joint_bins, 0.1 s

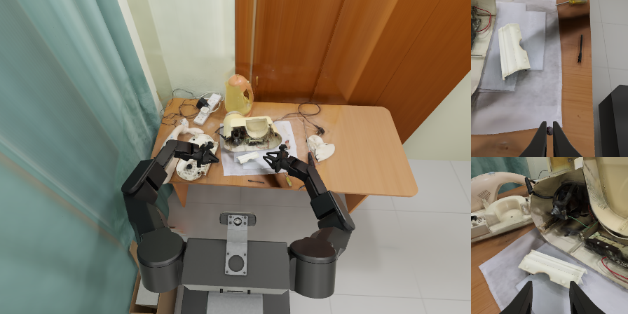R joints -38 29 40 -59 -49 41 11, 572 -124 111, 53 82 -23, 80 -57 -17, 29. L joints 58 -30 -62 49 44 -67 -14, 532 120 115, 7 -82 -57, -99 -11 3, 5. Camera -139 -5 1194, 54 3 -84, 4 -100 0

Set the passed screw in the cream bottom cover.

132 128 125 119 126 111 137 76 132 126 123 130 136 131 112 1
